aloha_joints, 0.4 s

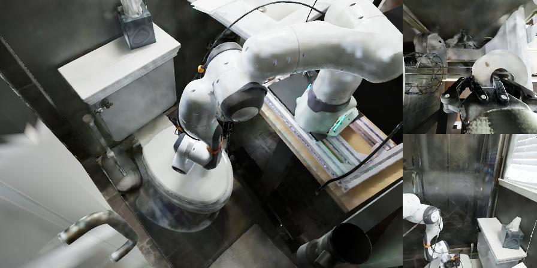R joints -17 91 -7 -81 -53 92 -98, 200 -347 203, -80 -60 0, 0 0 100, 42. Camera 601 274 1161, -26 -46 -85, -87 48 0
[-0.292, 1.593, -0.115, -1.419, -0.924, 1.607, -1.708, 0.47]

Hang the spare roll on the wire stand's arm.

[-0.298, 1.594, -0.106, -1.418, -0.929, 1.603, -1.711, 0.05]
